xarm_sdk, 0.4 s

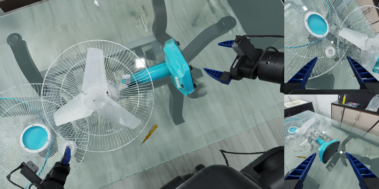R 341 -404 290, 75 33 -58, 40 -92 0, 102. L 380 226 106, 59 -32 -74, 22 -82 53, 102. Camera 187 -2 1084, 22 -15 -96, -57 -82 0
right.set_servo_cartesian([340.8, -404.1, 289.6, 179.7, -54.5, 24.0])
right.set_gripper_position(850)
left.set_servo_cartesian([379.6, 226.3, 106.2, 144.7, -24.4, 31.1])
left.set_gripper_position(850)

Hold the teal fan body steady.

left.set_servo_cartesian([398.3, 203.3, 109.7, 145.2, -24.4, 34.6])
